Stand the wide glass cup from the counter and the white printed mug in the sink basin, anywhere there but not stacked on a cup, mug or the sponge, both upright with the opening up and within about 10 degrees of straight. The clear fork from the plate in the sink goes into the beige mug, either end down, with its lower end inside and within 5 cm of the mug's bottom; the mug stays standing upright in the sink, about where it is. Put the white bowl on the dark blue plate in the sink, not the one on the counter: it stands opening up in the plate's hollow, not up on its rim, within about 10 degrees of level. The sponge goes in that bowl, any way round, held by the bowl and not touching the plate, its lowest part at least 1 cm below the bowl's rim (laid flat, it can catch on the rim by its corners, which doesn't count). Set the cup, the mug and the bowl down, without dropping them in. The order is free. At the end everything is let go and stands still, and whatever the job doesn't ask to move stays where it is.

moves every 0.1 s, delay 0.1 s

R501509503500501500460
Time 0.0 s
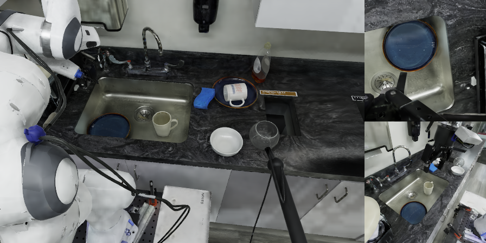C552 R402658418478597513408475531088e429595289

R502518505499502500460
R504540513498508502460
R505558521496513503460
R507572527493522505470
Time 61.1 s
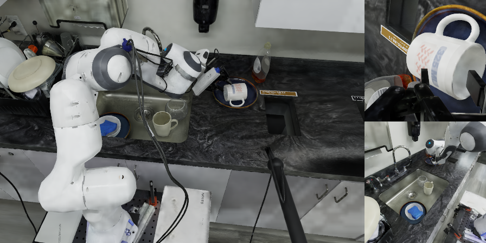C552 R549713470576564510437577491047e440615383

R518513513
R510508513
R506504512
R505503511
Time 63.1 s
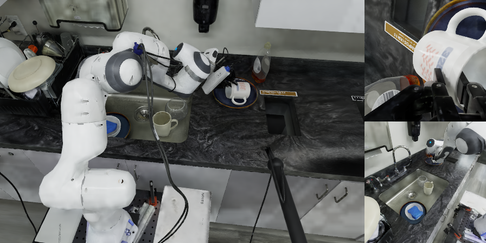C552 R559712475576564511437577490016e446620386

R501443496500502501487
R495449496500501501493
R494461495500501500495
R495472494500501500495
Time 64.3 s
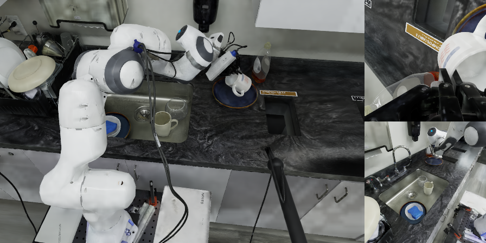C552 R561695474576565510436576491006e448613380

R497503498
R499503499
hold
hold
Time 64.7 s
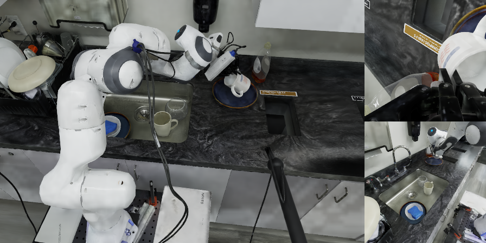C552 R560695473575565510436576490006e447612379

R502499501
R502499501
R502499501
R502499501
R502499501
R502499502
R501499502
R501499502
R501500502
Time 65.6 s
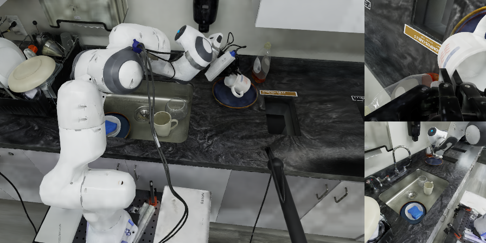C552 R560695473575565510436576490006e447612379

R501500502
R501500502
R492499500500498500495
R484497497499497501495
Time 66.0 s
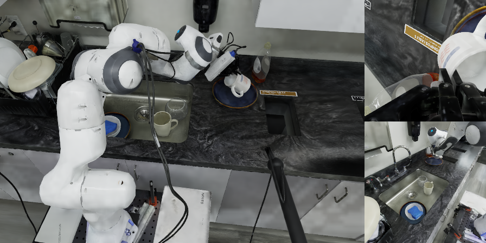C552 R560695473576565510436576490006e447612379

R462497490497492504495
R442497481494488507495
R425502472491483511495
R414505465488478515495
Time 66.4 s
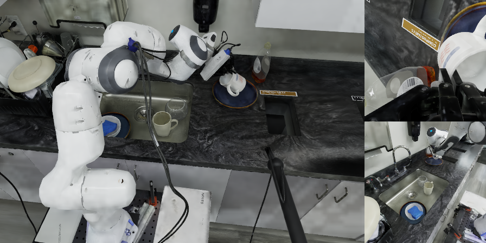C552 R552694473575565512437576484006e445608375

R409512460485474517495
R408516459484471519495
R408517460483469519495
R410517462484468520495
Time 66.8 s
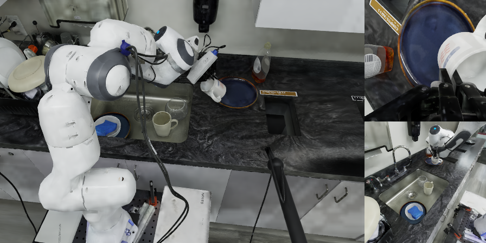C552 R533696467565575517434565463006e442599363

R412515465484468520495
R414513466484468519495
R416510467483468519495
R416508467483468518495
